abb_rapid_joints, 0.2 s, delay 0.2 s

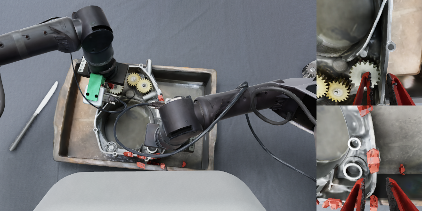R joints 23 161 -56 -22 -93 113, 319 -46 104, 4 5 -100, -14 -99 -5, 21. L joints -31 165 -96 8 86 126, 479 95 110, -6 0 -100, 26 96 -2, 22. Camera 147 7 885, 33 -5 -94, -3 -100 4
T_ROB_R: MoveAbsJ [23.2,161.2,-56.3,-21.7,-93.4,113.4], vmax, fine, tool0;
T_ROB_R: g_MoveTo 21.3;
T_ROB_L: MoveAbsJ [-30.8,164.8,-95.8,8.0,86.4,125.6], vmax, fine, tool0;
T_ROB_L: g_MoveTo 21.7;

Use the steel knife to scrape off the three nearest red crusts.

T_ROB_R: MoveAbsJ [32.4,164.7,-70.9,-12.4,-90.9,85.8], vmax, fine, tool0;
T_ROB_R: g_MoveTo 21.9;
T_ROB_L: MoveAbsJ [-35.2,161.7,-95.8,-0.9,88.7,111.0], vmax, fine, tool0;
T_ROB_L: g_MoveTo 29.7;
